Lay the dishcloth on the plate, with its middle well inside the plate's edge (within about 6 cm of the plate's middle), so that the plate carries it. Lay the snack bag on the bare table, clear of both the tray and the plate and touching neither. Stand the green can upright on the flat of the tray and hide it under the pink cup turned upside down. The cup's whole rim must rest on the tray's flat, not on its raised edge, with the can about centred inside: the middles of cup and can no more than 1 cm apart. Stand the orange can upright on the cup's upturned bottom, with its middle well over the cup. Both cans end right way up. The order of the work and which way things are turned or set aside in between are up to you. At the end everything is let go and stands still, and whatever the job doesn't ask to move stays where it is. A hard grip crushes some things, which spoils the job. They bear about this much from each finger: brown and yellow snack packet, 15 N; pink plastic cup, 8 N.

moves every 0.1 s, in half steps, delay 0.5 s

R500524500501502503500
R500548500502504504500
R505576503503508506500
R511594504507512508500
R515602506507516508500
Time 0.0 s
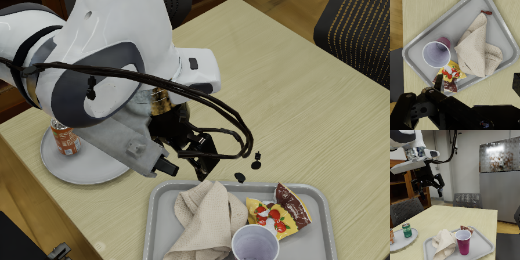C550 R494659358518598503422513561086e395564281

R514578504505514507500
R526574511505514507500
R538572515507516508500
R549578519508518509500
R546564517507516508500
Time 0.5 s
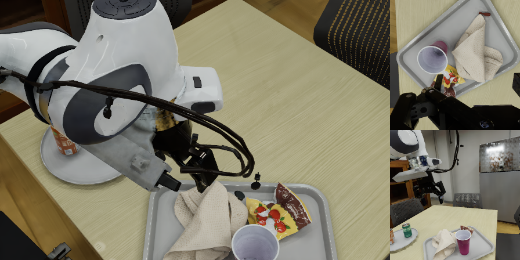C550 R495671358515599503423510563086e400562285

R556562523506516510500
R564560530506516510500
R574562536507514511500
R565552531504510509500
R571552532504510509500
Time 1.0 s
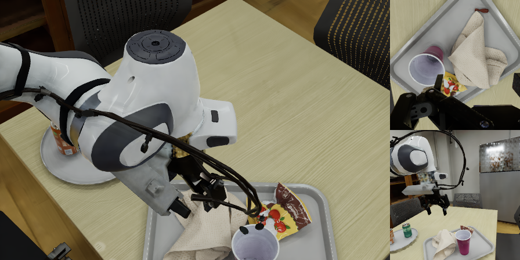C550 R499685360510599506429503570086e411560295

R577550535504512509500
R586552539506514510500
R574544532505512507500
R577546531505512507500
R579546532504512509500
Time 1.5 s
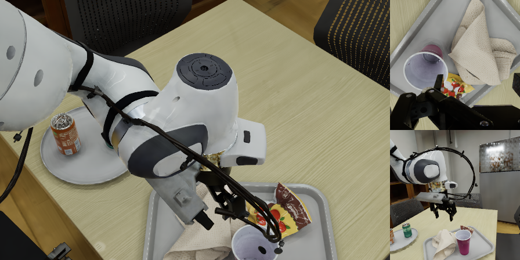C550 R508695364504600509437496577086e425561308

R587548534506514510500
R573540526504510509500
R572546528503510511500
R570548531505510512500
R575552539506512513500
